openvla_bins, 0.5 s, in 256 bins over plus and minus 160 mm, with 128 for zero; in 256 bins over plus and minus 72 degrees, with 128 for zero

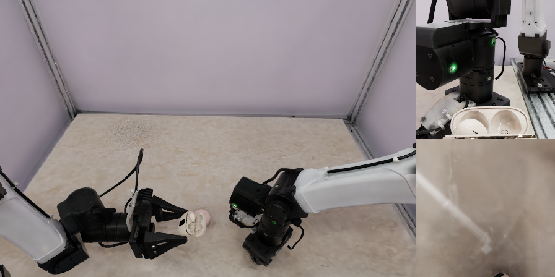R 134 279 656, -4 73 69, 70 -47 54, 47. L -54 177 538, 100 -3 -2, 0 65 -76, 53. Camera 657, 0 -75 -66

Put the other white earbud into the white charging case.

127 128 127 128 128 128 136 128 128 128 128 128 128 123
